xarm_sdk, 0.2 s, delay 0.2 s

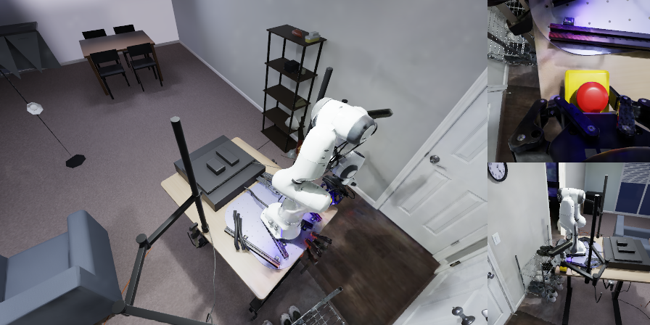R 290 -47 47, -36 4 -93, 10 100 0, 69. Camera -542 -226 1141, 47 49 -73, 73 -68 0
arm.set_servo_cartesian([289.9, -46.7, 46.6, 180.0, -21.3, 174.3])
arm.set_gripper_position(671)

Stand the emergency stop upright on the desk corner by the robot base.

arm.set_servo_cartesian([287.2, -48.0, 46.3, 180.0, -21.5, 174.2])
arm.set_gripper_position(340)
